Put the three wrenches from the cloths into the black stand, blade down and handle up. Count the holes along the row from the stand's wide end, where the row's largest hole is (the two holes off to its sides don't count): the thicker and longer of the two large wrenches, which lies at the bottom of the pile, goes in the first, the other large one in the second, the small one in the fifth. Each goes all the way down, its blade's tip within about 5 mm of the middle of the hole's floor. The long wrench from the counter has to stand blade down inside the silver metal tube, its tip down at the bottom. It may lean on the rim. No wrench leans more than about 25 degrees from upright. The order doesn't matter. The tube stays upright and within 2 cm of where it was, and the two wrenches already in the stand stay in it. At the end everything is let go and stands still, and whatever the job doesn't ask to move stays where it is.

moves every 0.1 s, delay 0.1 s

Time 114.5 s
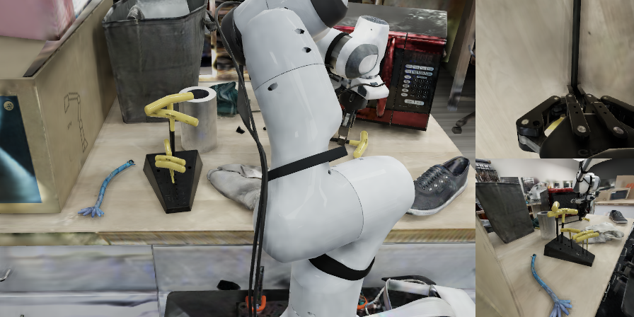C532 R571669546489599505536500593011e518555452

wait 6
R500486499
R500472499
R496463498501495501490
R490459497501492502490
R483464494503485504490
R478470492504479504490
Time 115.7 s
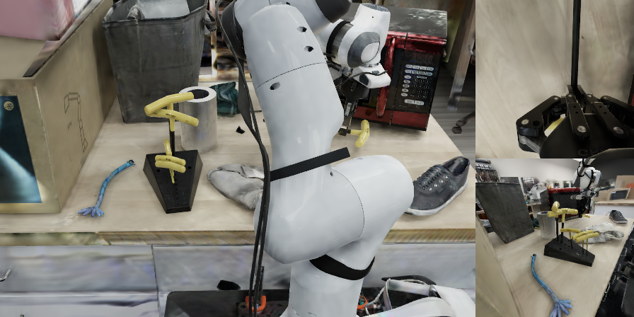C532 R571660548489599506531497595011e518551449

R476475489505475505490
R474478487505473505490
R474478487506472505490
R473478488507472504490
R472478488507472504490
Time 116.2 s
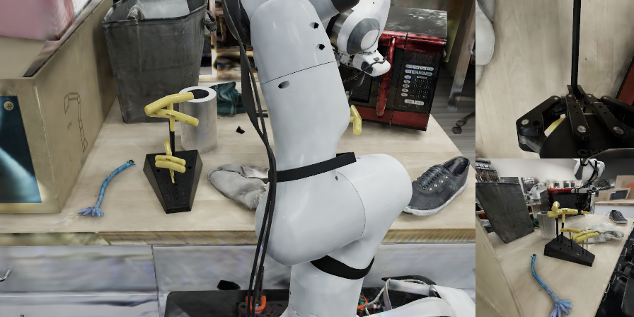C532 R564651546484598509503491600011e521543442

R472478489508472504490e517476472
R472478490509472504490e519477471
R474477491510473504490
R476477492511473503490
R478477493512473503490
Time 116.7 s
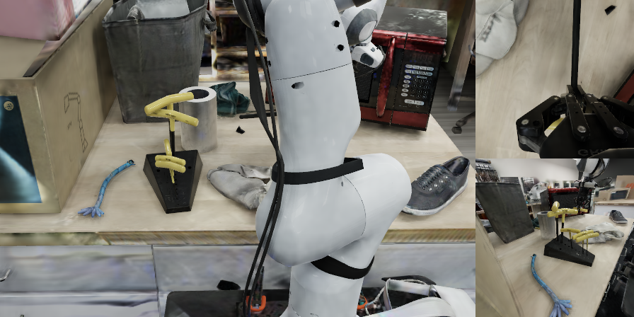C532 R554643544476596511470482594011e525537434

R478479493512473502490
R477479493512474501490
R477480493512474501490
R477480493513474501490
R477480493513474500490
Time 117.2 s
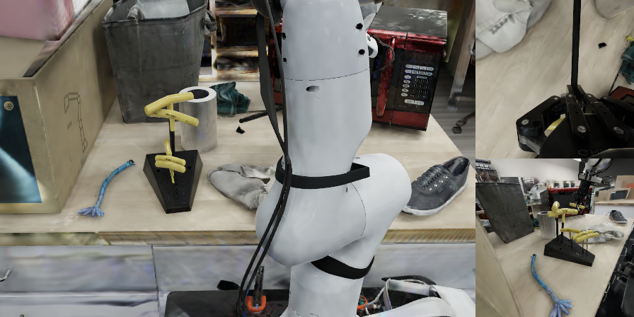C532 R546635542469594515443469576011e530531425

R477481493514475500490
R476481493514475500490
R476481493514475500490
R477481493514475499490
R478481494515475499490
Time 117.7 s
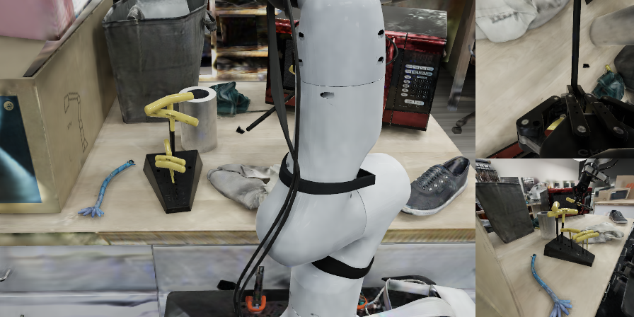C532 R537626540462591519423458548011e534528418

R478481494515476499490
R478481494516476499490
R478481494516476498490
R477481494516476498490
R477482494516477498490
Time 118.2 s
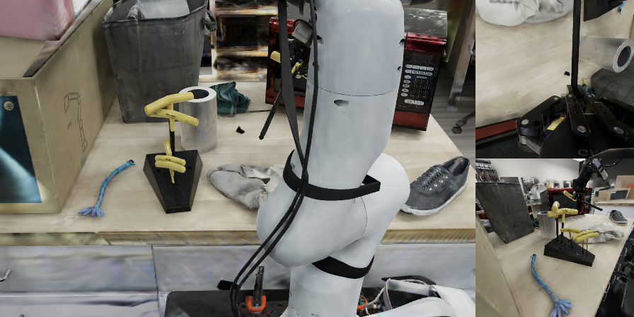C532 R530619538456587522414452518011e538526411

R477482495517477498490
R478482495517477497490
R478482495517477497490
R478482495518478497490
R478482496518478497490
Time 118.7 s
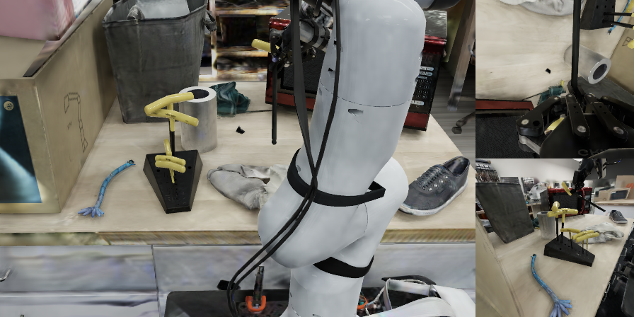C532 R520610536450583525414454479011e543525404

R478483496518478497490
R478483496519479497490
R478483496519479497490
R478482496519479497490
R477482496520480497490
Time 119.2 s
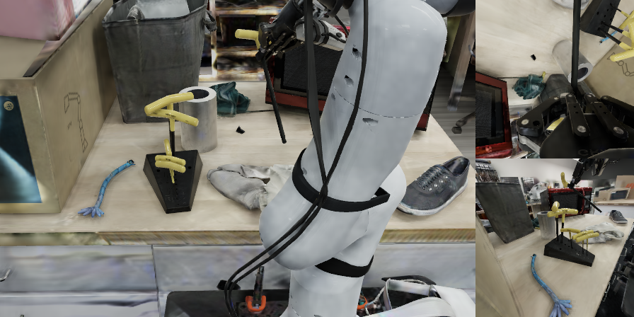C532 R512602534445579528423465447011e547524399

R477481497520480497490
R477482497520480496490e505500489
R477482498520480496490e504500490
R478482499520482497490
R479483500520483497490
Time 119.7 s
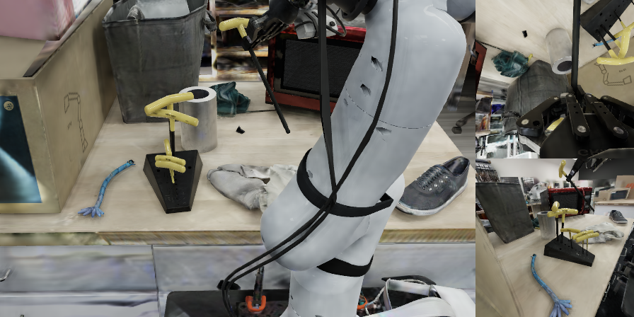C532 R504595532441575530437481424011e550525395

R484488501517486498490
R486491501513489499490
R491496502509494500490
R494499504506497500490
R496502505504499500490
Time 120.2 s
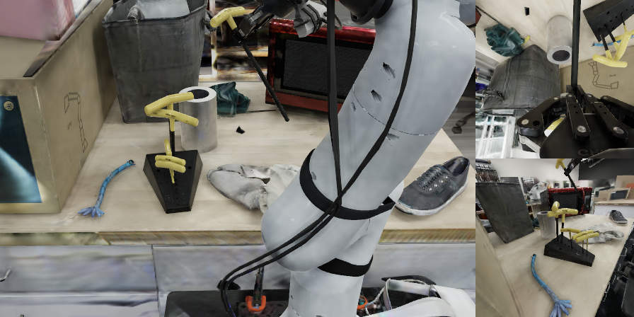C532 R499589530437571533452498412011e552525392

R497502505
R497503505
R497502505
R497502504
R498502504
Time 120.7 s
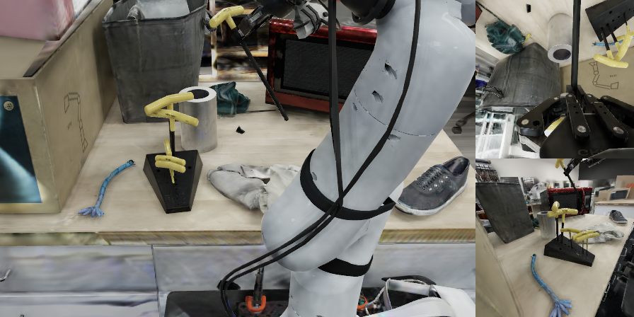C532 R498589531437570534453500412011e553525392

R500502503
R501502503
R501502502
R501501502
R501501502
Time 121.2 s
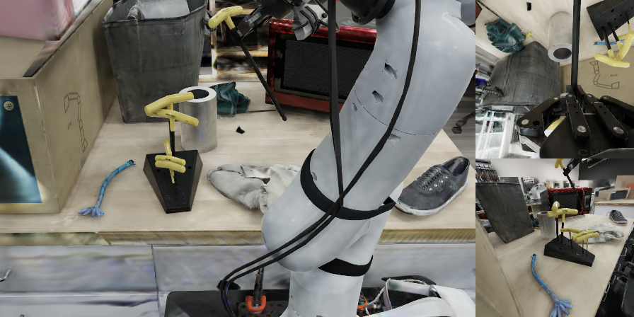C532 R498590531437569534453500412011e552525392

R501500502
hold
R501499502
R501498501
R501498501
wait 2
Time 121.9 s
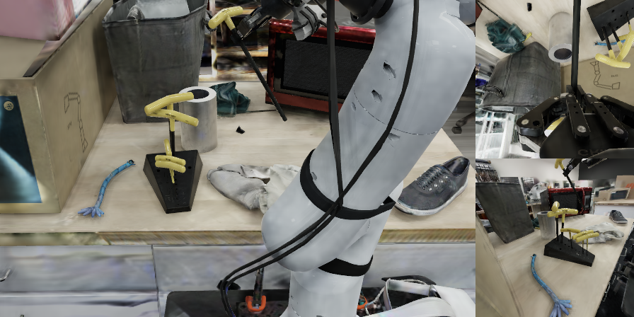C532 R498590531437569535452501412011e552525392

hold
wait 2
R488489507501500505490
R477478515503500509490
R467469522505500512490
R462466525506500513490
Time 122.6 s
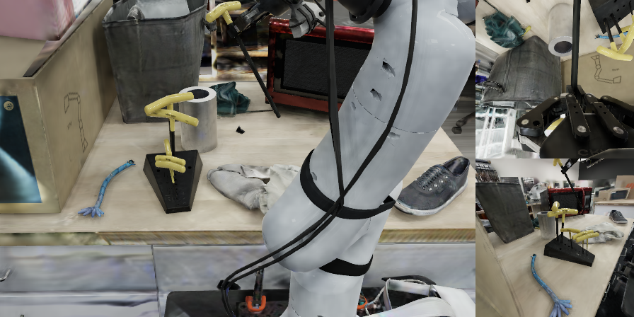C532 R495586533433565536452499412011e551525394

R462467527506501513490
R463468528506501513490
R465471528506501513490
R466473529507501513490
R468480528507501513490
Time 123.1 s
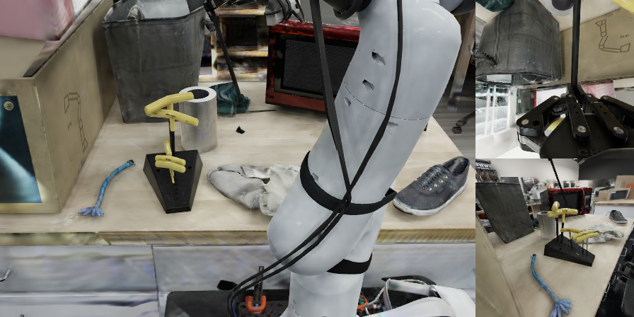C532 R480573542422548540452496412011e546525400

R470485526506501513490
R473495524506500512490
R475502521505500512490
R480515517504499510490
R485524513502499507490
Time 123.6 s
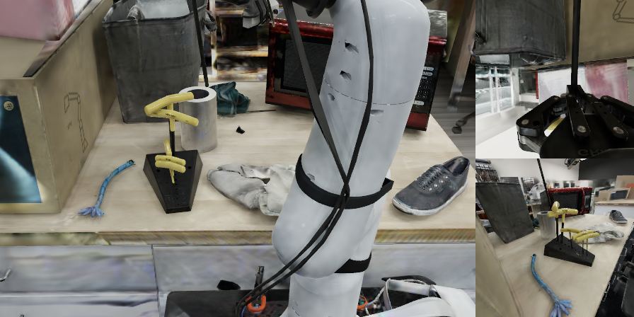C532 R470569551416531545451494413011e538525407

R491535508501498503490
R495542505
R497534501
R499537498498498501490
R500540496
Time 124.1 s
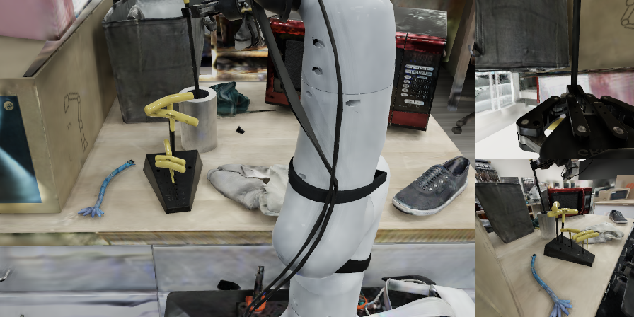C532 R466581554416528546451494413011e529527412

R502536495
R502541495498498501490
R502543495
R502540495
R501538495498499501490
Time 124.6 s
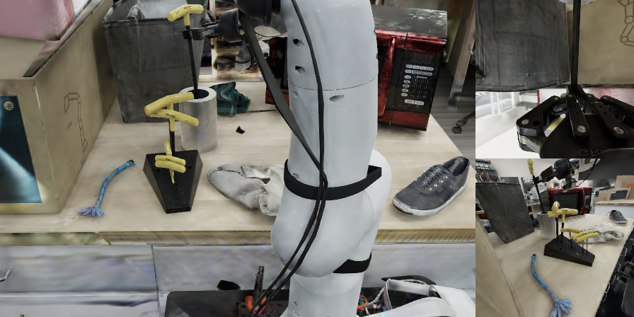C532 R466596554416529545451493413011e523529417

R501533495
R500527495
R500522495
R500515494
R500512494498498502490
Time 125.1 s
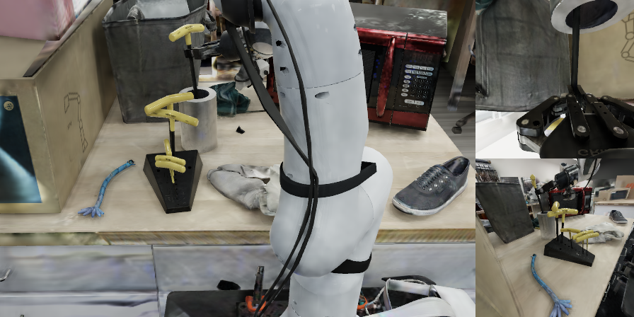C532 R466608555416531545451493413011e518531421

R500510494498498502490
R500509494498498502490
R499509494e505500504
R499509495e505500504
R499507495
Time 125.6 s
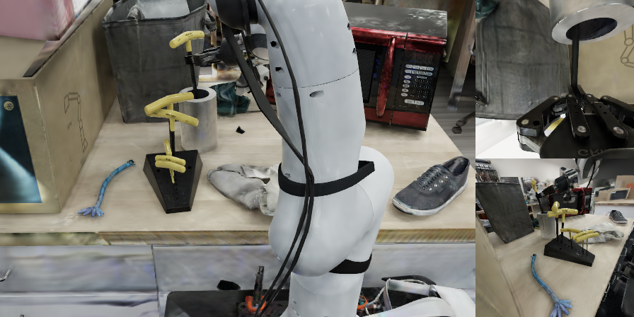C532 R466612555416532544451492413011e516533423

R500506496
R500503496
R499501495
R499501495
R499501495
